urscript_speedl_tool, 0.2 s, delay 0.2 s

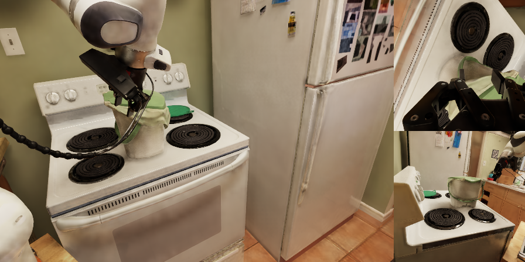R -223 210 620, -41 84 34, -73 -53 44, 47. Camera 457, -2 43 90, 100 5 0

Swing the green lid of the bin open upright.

speedl(in_tool([-0.056, -0.060, -0.012, -0.67, -0.09, 0.28]), a=5)
rq_move(146)
